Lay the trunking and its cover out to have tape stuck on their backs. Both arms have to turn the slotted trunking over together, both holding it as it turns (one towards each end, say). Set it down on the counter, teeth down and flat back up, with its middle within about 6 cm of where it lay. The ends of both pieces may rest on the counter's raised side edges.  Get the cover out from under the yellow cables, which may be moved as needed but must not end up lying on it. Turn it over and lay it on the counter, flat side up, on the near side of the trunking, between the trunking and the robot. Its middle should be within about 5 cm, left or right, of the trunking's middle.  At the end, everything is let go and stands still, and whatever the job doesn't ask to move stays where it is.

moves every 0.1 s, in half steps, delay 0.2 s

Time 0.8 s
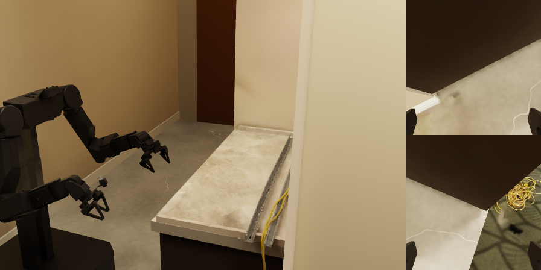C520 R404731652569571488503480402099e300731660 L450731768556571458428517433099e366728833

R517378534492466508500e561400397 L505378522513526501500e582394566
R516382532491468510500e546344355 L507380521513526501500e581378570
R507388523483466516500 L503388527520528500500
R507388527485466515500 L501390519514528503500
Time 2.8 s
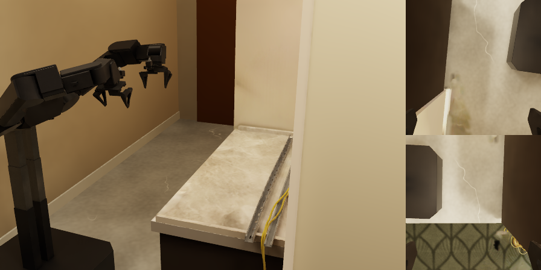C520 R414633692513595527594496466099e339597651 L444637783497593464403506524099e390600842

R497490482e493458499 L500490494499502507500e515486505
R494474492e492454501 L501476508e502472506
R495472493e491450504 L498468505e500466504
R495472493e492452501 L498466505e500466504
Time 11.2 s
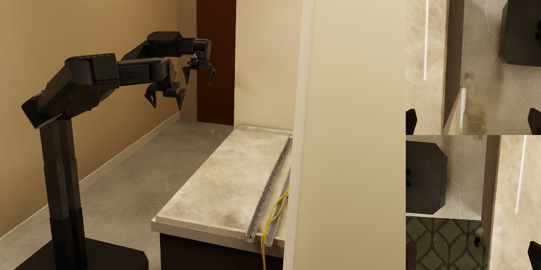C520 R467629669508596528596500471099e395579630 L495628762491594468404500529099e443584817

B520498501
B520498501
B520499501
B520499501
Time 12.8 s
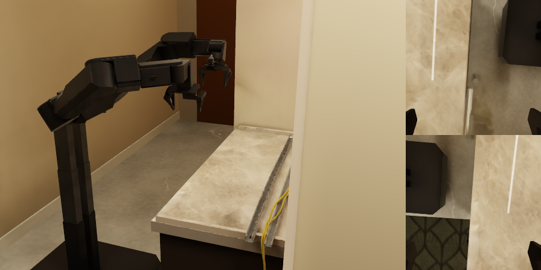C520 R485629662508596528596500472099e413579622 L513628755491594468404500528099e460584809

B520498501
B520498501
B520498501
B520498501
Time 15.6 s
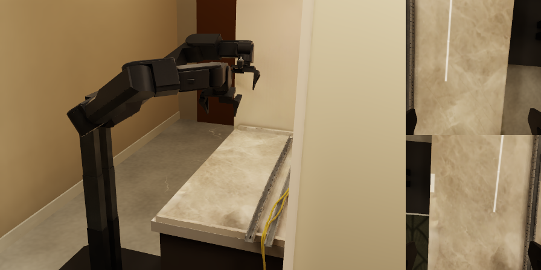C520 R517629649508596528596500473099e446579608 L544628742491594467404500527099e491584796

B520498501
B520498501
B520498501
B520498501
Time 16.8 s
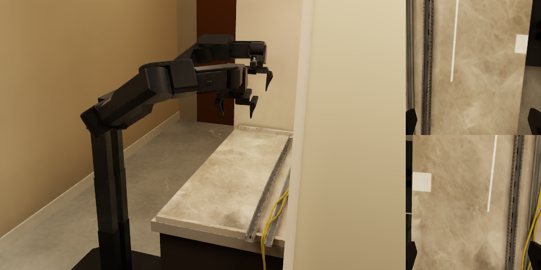C520 R531629644508596528596500473099e460579603 L557628737491594467404500527099e504584791

B520499501
B520498501
B520498501
B520498501
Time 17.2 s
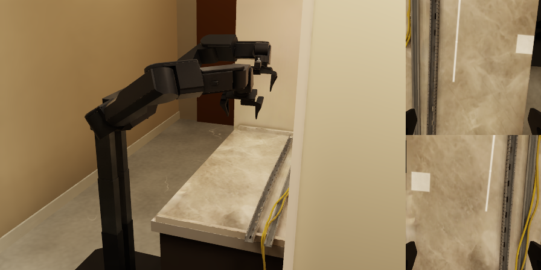C520 R535629642508596528596500473099e464579601 L561628735491594467404500527099e508584789

B520498501
B520498501
B520498501
B520498501
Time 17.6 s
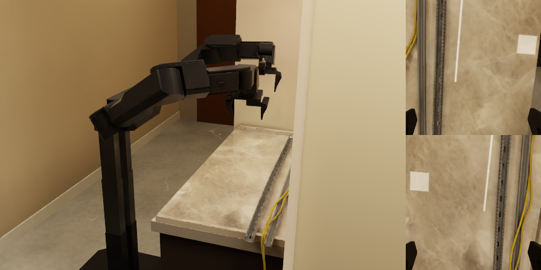C520 R540629640508596528596500474099e469579599 L566628733491594467404500526099e512584787

B515499501
B510499500
B505499500
hold
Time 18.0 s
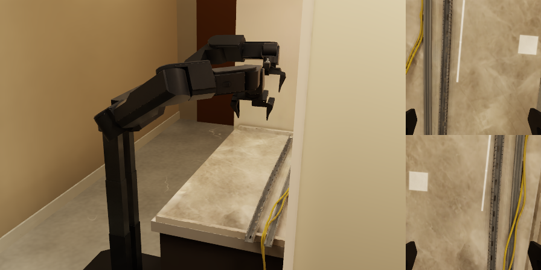C520 R544629638508596528596500474099e473579597 L570628732491594467403500526099e516584786

hold
hold
R508526497500500500488 L511526500500500500489
R516552496498502501488 L523554498500502500489
R516564496497502503494 L526566497499502503494
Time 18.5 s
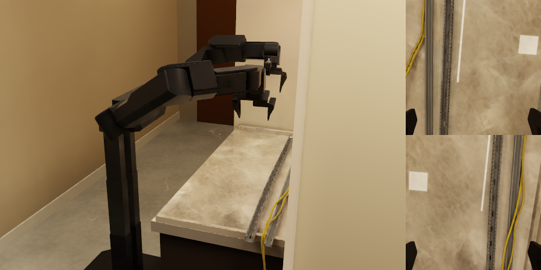C520 R545629638509596528596499474096e474580597 L571628732492594468404501526096e518585785

R514572497498500505488 L529568502501500502488
R513572500499500504488 L529560504498500501488
R513568502499500504494 L527558503496500501494
R513570502499500504489 L528564507498498501489
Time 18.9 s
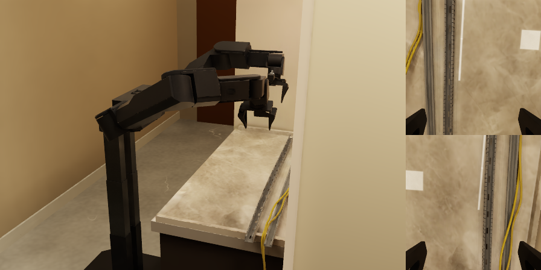C520 R549639636510596526596498472078e478584596 L575641730491595470404500529078e524592784

R516570503499500503488e527548488 L529562504496500501488
R513566502499500503494e526550488 L527558505496498501493
R515564505501500502488 L531562504498498501488
R519562499498502501488 L529560498497500499488
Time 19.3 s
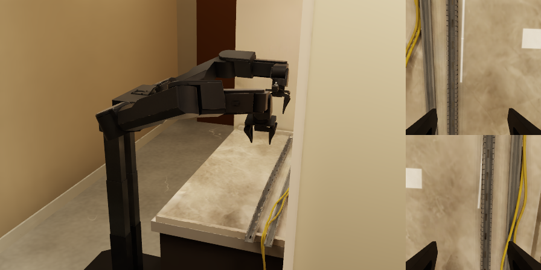C520 R552653635508597524596499471062e482591594 L581654730490595470405500531062e529602783

R520560501501502502494 L530560500498498501494
R520564501501502502500 L526560495
R521564499 L531560491500502500500
R519558499499502503500e523550500 L526556484
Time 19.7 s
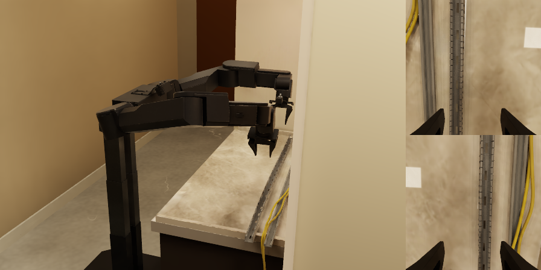C520 R555665635507597523596500471049e487599594 L586667733490595470405500530049e533613783

R513538502e517536500 L518534485
R514530503 L516524490
R515526499 L515524495
R515530499499502498500 L516530490
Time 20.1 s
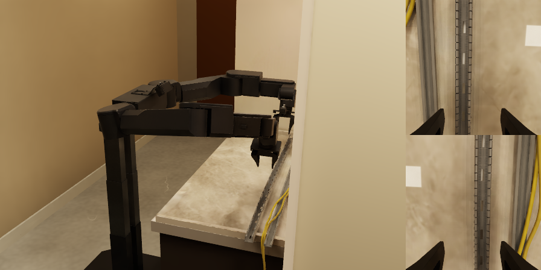C520 R557675634506597522595501470049e490607594 L590676732490595471405499530049e537622779

R511536500 L511540490e509468467
R508536504 L509534490499506503500e510456462
R508528504 L511502496e509462471
R508518504500502500500 L514490493502504495500
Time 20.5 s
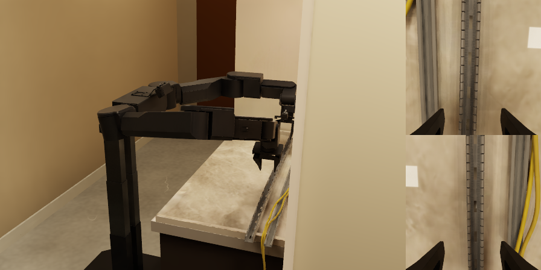C520 R559678634507597521595500469049e491609594 L592684732489595469405499530049e538622777

R509516501 L506510493
R507518502 L505514492
R505518502 L504516492
R505512502 L502510489
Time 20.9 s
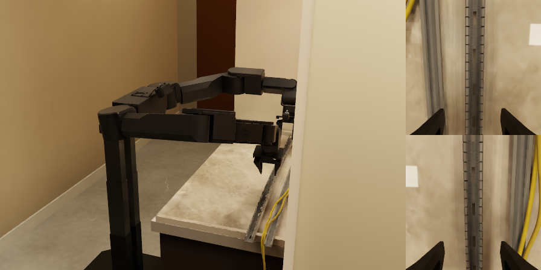C520 R560681634507597521595500468049e492611595 L594683732491595471405500532049e539618774

R503506503 L501504491
R503506503 L501502491
R503506503 L500502489
R503504503 L501502491
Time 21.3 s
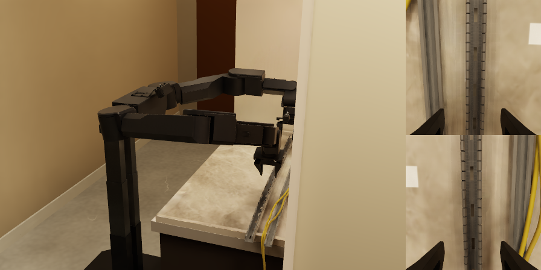C520 R560683633507597521595500468049e493612595 L594685732490595471405500532049e539619773

R503504503 L501502491
L502502493
L499502496
hold
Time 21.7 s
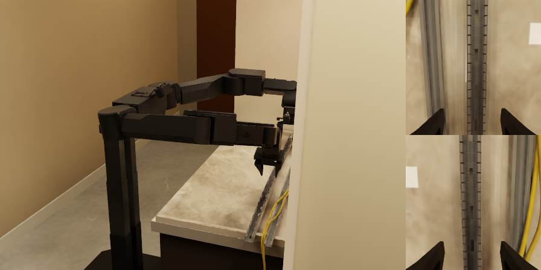C520 R560683634507597521595500468049e493613595 L594685731490595471405500532049e539619772

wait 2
R496530501498500501494 L496530501500500500495
R494560502498500501494 L494560502500500500495
R489552506 L489554506
R488542507 L488540502
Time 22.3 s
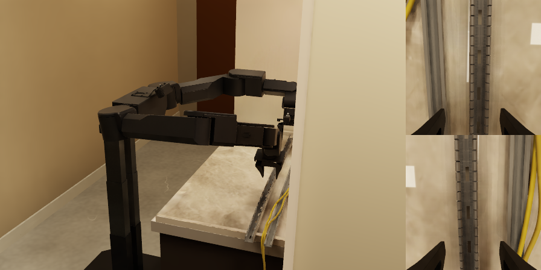C520 R561686633509598520595498468046e493614595 L595688731491595471405501532047e540620772

R494534507 L499530504e500500500
R494534507 L499532504e499496498
R492538507 L495538521507500502500
R494522507 L499516509
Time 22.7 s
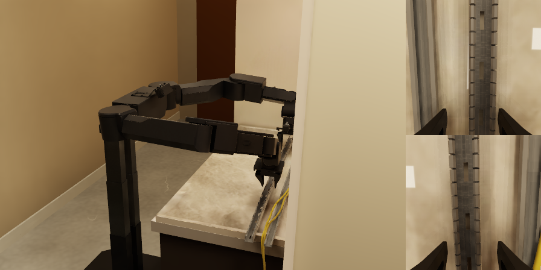C520 R561695633508598520594499467044e494619595 L594697729490594468405500532045e541625772

R498506505e498510494 L499506509
R499498503500498500460e498506494 L499504509500498500460
R497500503502500499460 L500502506500500500460
R499500496500500500471 L500502506502500499470
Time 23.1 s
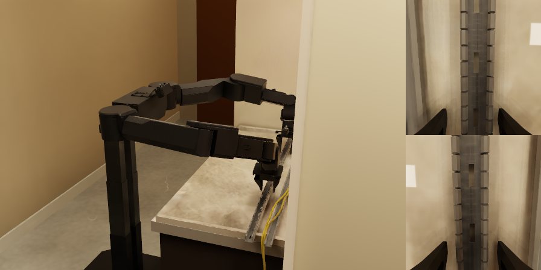C520 R560698634507598521595500468037e495622595 L593700730490595470405500532038e541625771

R495502498500500500475 L500502506502498499475
R497502497500500500475 L498502507500500500475
R497500499500498500475 L499502504500500500475
R497452499498500494490 L499454503498500494490
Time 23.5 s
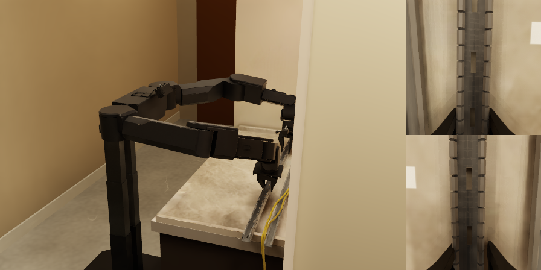C520 R560698635507597521595500468026e495622594 L594700730490595471405500532026e541625772

R499404498497500491490 L499406504498500490490
R499368503493498475490 L505368507490500474490
R504360501489498459490 L511358507485498459490
R484376508489494459490e435446451 L489380510485500459490e431444596
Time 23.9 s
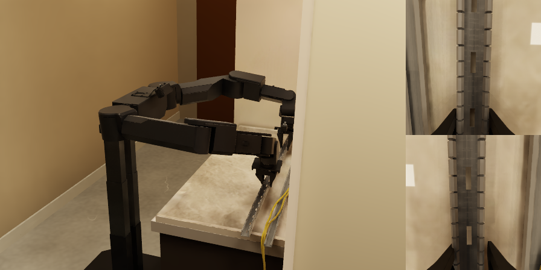C520 R560690634511598518594495468026e492618592 L593691730494595470405504532026e538621776

R474390510489494464490e438462452 L477392513488502462490e430460589
R469394514491494463490 L473394512488502462490
R466390512487496460490 L472396510486502461490
R459396515487496460490 L466400511486502461490
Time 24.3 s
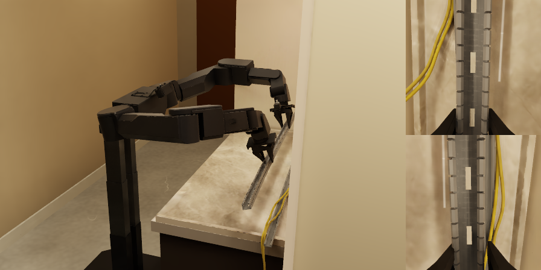C520 R560667634538592510589467470026e481607585 L592668730520590461411533530026e526611792

R457400516489496459490 L464402513487502458490
R452408515487496460490 L460410513487502458490
R449412519487496460490 L456412514487502458490
R447418519487496460490e457494475 L457416518485500459490
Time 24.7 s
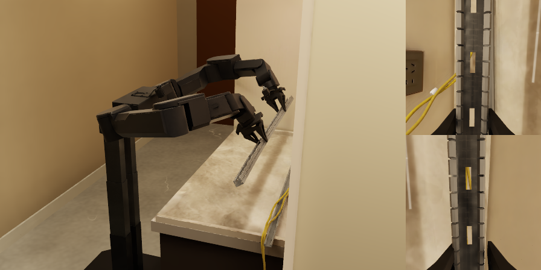C520 R554649636562579502576441474026e471601579 L587650732543577453423559526026e514611806

R447424519487496460490e462500478 L456422518487502460490
R447436519487496460490 L456430518487502460490
R447442519488496462490 L455434517487502460490
R447442519486496462490 L456440518486500461490
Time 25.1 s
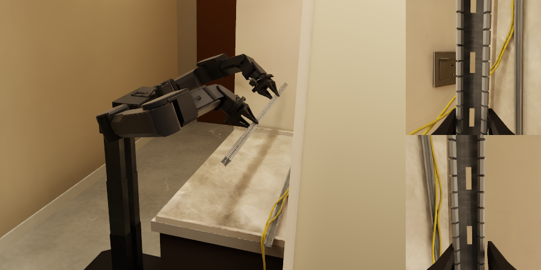C520 R546634639581558496556420481026e464599575 L580635734562557446443580519026e501616816

R449444519486498461490 L457440518485500459490
R454454519486498461490 L460450519487502460490
R457460518486498462490 L463456516487502460490
R462468514487498464490 L469464514486500462490
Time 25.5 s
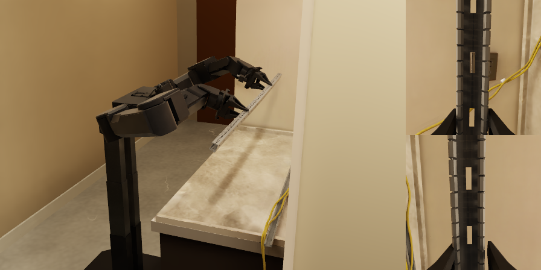C520 R538624641594532491531406489026e461598574 L572624737574532441468594511026e490622823

R468476512485498465490e500490506 L473474514487498464490
R477488508486498467490e509496507 L481486511487500464490
R483494506486498469490 L486494507486500467490
R491500503486500469490 L492502507486500469490
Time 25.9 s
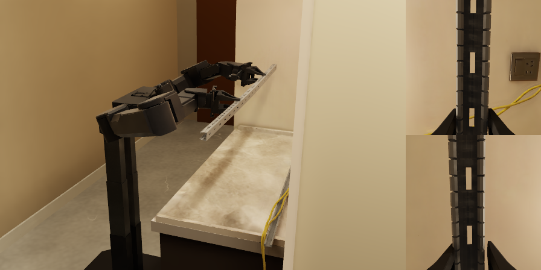C520 R532615643599501490501400499026e462598574 L567614738579502439498600501026e482627827

R497508503486500469490 L498510507488500468490
R501514502487500471490 L503518508487498471490
R503514501487500471490 L505518507487498471490
R506514500487500471490 L508518505487498471490
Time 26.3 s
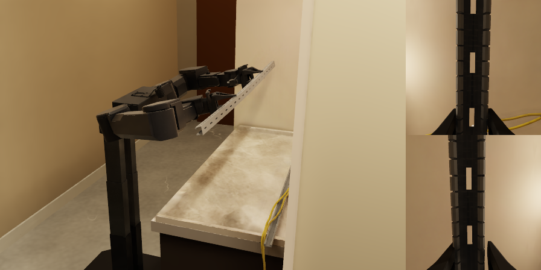C520 R530611644596472491473404509026e465603574 L565611739575473440527596491026e481628828

R510512498488502468490e524570489 L512514504486498469490
R511512494489504470490e518582485 L517512500486498469490
R514512491491504469490 L519512499489500470490
R512506491490502467490 L516506498490500467490
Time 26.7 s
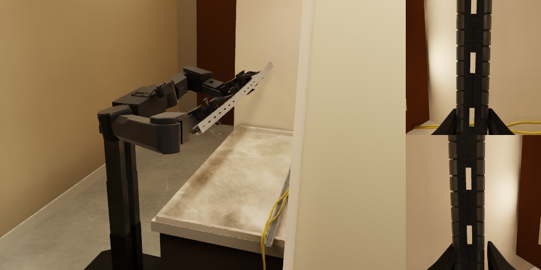C520 R529612645585447497448416518026e470612573 L563612740565448445551584481026e486627826

R512504491488502468490e503566490 L516506496488500466490
R512508491488504468490e500576489 L518512496488500466490e568516465
R510510488492504467490 L519510493490500466490e566522465
R511500490490502465490 L516504498487498464490
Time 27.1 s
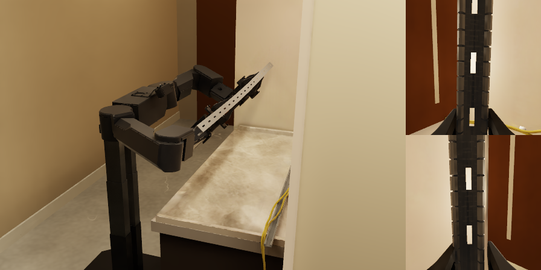C520 R529612646568426503428435526026e472625572 L563612741548427451571565473026e499625820

R509494490489502464490e502548499 L515492499486498462490
R512498491489504464490e502560499 L517498500487498464490
R512502487491504465490 L518502498487498464490
R514496491490504466490 L517500500485498465490
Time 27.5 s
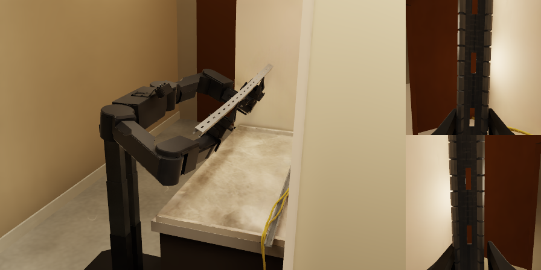C520 R528613645546412511414460531026e472635571 L562613740526413458585541468026e510630813

R510492492491502463490e510534511 L515492501484498463490
R512492493491502463490e513544512 L514494503483496464490
R512496491493502462490 L515498501483498464490e534578464
R512494493494504479490 L516498503489498481490e521560475
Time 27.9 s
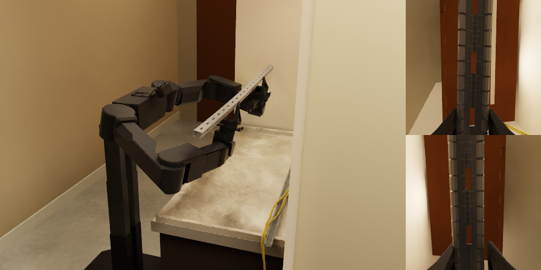C520 R528613645520404521407487533026e474642572 L562613740501406466593514465026e517636808

R513490495e504510505 L515498505492498495490
R505490496e498508501 L505496502
R502490493 L503494503
R502494495 L503494503
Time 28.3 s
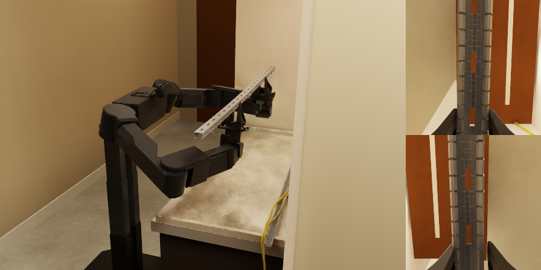C520 R529613645508404525406501535026e475646574 L564614740490405472593501465026e521645803

R502494495 L503494503
R502494495 L503496503
R501494496 L503498501
R501494496
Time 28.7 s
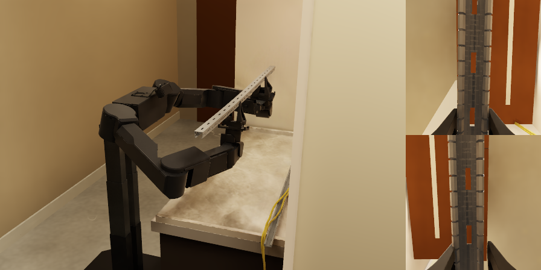C520 R529613645508403525406501535026e475647574 L564614740490405472594501465026e521645803

R501496496
R501498496
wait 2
L501498502498498501535
L501498502498498501535
L497500499500500500531
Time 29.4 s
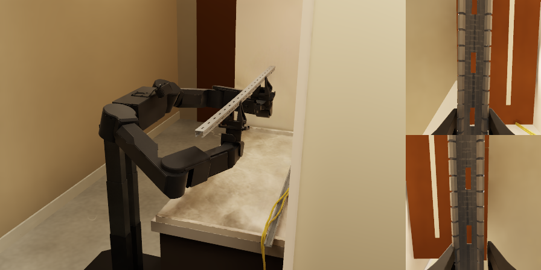C520 R529613645508403524406501534026e476647574 L564614740490405472594500465028e521645803

R502506506 L495500498502502499510
R502506506 L495500498
R501506504 L497500497
R499504503 L497500497
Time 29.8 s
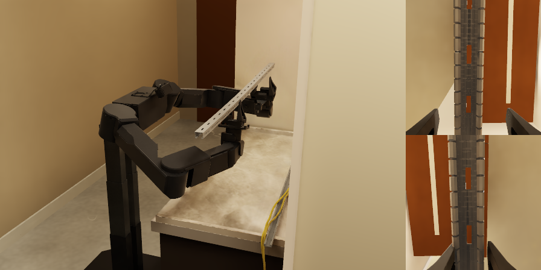C520 R529612644507403523406501534026e476647574 L565614740490404472594500466059e521645803

R501504502 L499504498507500514521
L499508498514500531521
L487520494521502535512
L483524500519504535500
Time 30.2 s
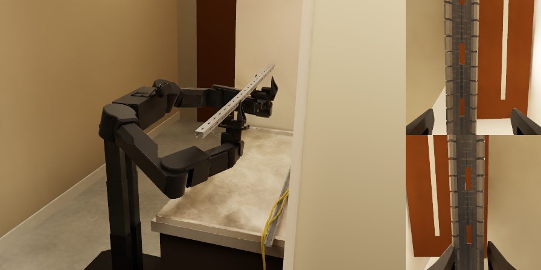C520 R529612644507403523406501534026e476647574 L566613740497404471594508466073e520643804

L480524492518506536500
L478520491518504536500
L476510486518504536500
L474504482518504536500
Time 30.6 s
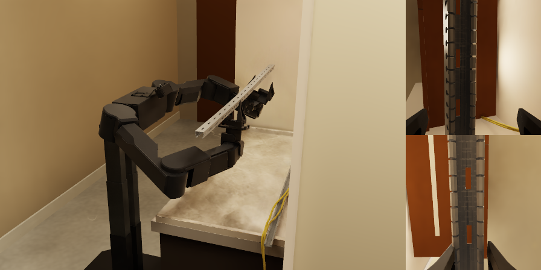C520 R529612644507403523406501534026e476647574 L565617739521411460588536468079e514635811

L470500477515506535500
L468498478515506535500
L470496475515506535500
L468492476512504534500
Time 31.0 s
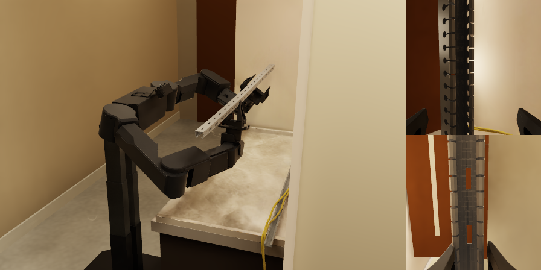C520 R529612644507403523406501534026e476647574 L564617736543425450575561474079e505629817

L466492472512504534500
L465490468512506534500
L463480469511506530500
L465476468510506528500
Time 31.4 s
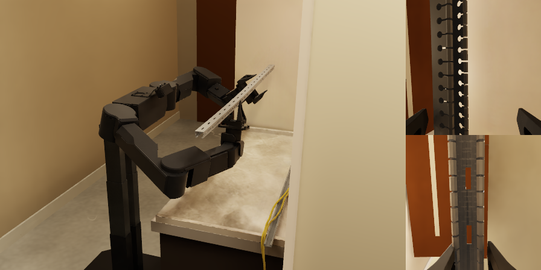C520 R529612644507403523406501534026e476647574 L562618730562447442554582482079e496627821

L464478466511506530500
L467478467512504527500
L466474466512504526500
L471474462510504528500
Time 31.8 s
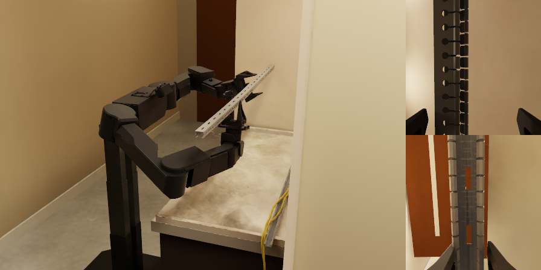C520 R529612644507403523406501534026e476647574 L559617724572471437529595490079e491626824

L473474456512506527500
L473474448512510527500
L478474453512506527500
L484474457512504527500e558484466
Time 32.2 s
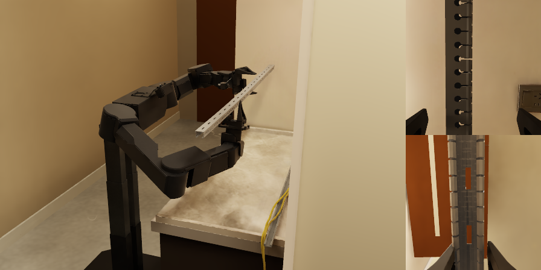C520 R529612645507403523406501534026e476647574 L554616718576497435502600498079e493624823

L491472458510504528500e561482463
L496478461509504531500
L499488462512502534500
L499476462509500531500
